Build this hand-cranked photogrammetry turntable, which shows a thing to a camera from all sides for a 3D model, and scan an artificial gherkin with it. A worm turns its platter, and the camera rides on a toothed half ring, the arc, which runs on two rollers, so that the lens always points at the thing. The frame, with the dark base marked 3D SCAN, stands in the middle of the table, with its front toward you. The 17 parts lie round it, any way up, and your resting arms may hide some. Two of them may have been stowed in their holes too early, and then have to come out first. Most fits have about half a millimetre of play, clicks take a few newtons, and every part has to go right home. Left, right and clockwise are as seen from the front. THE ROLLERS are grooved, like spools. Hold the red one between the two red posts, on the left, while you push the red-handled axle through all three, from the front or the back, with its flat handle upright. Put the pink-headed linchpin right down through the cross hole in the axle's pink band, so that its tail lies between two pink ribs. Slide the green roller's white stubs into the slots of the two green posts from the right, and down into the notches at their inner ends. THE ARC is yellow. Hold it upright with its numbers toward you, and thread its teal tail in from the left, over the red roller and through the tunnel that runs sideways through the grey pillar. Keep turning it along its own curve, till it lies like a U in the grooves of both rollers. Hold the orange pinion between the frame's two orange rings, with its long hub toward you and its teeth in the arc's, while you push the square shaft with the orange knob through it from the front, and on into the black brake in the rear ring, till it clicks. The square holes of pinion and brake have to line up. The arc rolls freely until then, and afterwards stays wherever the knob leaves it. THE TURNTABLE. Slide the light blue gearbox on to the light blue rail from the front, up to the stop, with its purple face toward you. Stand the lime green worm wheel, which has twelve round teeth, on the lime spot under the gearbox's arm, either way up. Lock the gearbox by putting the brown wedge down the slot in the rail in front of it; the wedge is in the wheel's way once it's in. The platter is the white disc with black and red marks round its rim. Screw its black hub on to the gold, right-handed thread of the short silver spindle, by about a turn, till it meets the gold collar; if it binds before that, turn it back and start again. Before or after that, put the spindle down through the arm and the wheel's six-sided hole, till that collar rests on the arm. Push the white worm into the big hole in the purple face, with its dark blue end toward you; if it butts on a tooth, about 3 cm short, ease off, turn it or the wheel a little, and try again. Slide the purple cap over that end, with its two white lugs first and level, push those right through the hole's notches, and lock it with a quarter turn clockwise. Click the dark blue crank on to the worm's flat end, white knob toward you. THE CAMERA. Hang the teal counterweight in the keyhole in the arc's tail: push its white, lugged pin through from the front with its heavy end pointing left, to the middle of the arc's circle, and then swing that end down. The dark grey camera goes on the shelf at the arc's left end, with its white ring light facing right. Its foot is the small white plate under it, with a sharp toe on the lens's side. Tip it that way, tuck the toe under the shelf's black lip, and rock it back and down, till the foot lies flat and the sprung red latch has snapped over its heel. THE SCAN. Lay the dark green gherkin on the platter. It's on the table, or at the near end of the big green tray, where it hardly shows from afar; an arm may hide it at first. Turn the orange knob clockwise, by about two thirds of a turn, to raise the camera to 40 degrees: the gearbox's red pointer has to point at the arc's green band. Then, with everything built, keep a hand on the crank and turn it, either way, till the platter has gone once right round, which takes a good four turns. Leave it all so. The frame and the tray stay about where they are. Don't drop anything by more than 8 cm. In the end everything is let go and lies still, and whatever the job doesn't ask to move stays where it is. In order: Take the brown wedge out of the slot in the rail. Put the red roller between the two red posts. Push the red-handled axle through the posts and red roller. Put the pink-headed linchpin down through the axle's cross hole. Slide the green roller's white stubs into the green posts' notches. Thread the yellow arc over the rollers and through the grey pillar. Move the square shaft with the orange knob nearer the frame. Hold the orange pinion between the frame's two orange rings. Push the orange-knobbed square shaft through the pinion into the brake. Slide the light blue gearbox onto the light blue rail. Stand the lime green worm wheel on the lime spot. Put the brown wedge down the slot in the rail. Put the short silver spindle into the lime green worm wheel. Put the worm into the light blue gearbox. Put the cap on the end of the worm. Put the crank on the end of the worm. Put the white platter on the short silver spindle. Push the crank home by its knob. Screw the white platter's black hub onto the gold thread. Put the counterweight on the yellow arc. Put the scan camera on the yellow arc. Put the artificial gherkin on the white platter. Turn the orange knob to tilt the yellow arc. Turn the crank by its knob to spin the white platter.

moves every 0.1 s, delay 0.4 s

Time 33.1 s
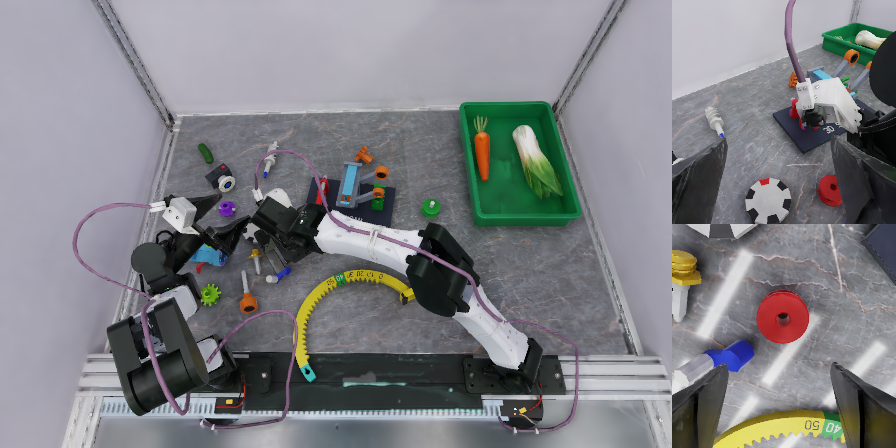C561 R466724357472586542583499556079 L440685366564486575576500435081

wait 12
R500507507499498500486
R499511513499497500486
R497513514499497500489
R496513515499497501500
